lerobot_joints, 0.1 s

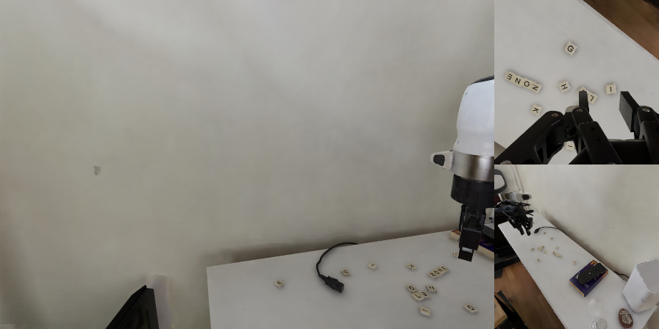R joints -9 5 2 -160 -26 164 -8, 363 -35 175, -3 -11 -99, -45 89 -8, 37. Camera 129 547 494, 89 -34 -29, -36 -93 0
{"j1.pos": -8.5, "j2.pos": 5.4, "j3.pos": 2.0, "j4.pos": -159.5, "j5.pos": -25.6, "j6.pos": 163.7, "j7.pos": -7.8, "grip.pos": 42}

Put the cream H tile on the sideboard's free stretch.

{"j1.pos": -9.3, "j2.pos": 17.7, "j3.pos": -1.9, "j4.pos": -152.6, "j5.pos": -32.4, "j6.pos": 170.3, "j7.pos": -9.5, "grip.pos": 42}
